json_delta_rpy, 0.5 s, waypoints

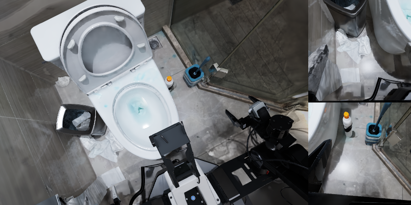R 211 -319 617, 84 4 -54, 8 -100 5, 101. L 137 321 569, 82 -1 -57, -2 -100 -1, 101. Camera 245 38 1352, 16 -8 -98, -43 -90 0

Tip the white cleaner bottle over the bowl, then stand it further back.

{"right": {"position": {"x": 123.7, "y": 18.3, "z": -13.7}, "rotation": {"roll": 0.1, "pitch": 2.9, "yaw": 4.1}}, "left": {"position": {"x": 0.0, "y": 0.0, "z": -0.1}}}
